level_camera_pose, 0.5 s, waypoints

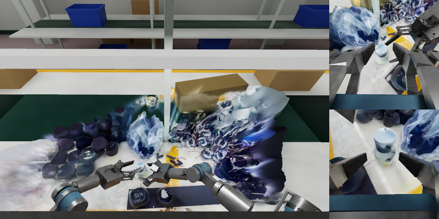R -112 865 379, -63 70 34, 46 0 89, 83. L -147 774 369, 49 66 56, 76 0 -65, 49. Base. Camera 933, 0 70 71, 100 0 0
R472716345437570534546500589083 L463694342549566556576500435049 B500500500

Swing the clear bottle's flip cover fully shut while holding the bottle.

R477712342437570534546500589084 L461689340549566556576500435050
